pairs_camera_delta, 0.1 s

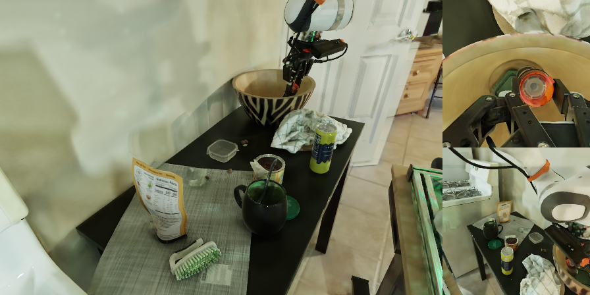R 256 -217 995, -7 77 63, -77 36 -52, 41. Camera 537, -4 -84 -55

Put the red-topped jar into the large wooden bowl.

position x=+1 y=+17 z=+18 rotation rx=+0.9 ry=-0.5 rz=-0.2 grip=-40
